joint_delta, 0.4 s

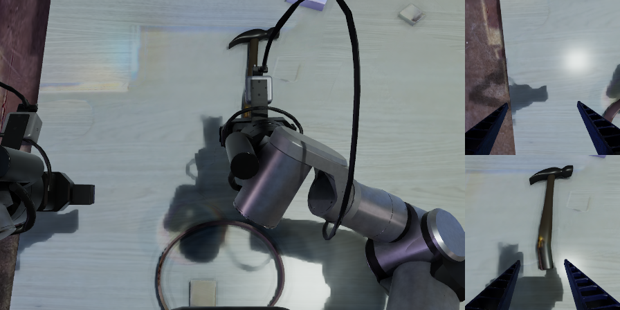R joints -64 -37 36 -116 -36 103 -28, 481 -92 119, 65 4 -76, 5 -100 0, 65. L joints -89 94 -57 -129 100 87 28, 329 241 178, 27 -1 -96, -1 -100 0, 103. Camera 146 -5 902, 33 -6 -94, -1 -100 6

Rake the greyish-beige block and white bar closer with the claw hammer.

R512482566558517402512501 L500500500500500500500501
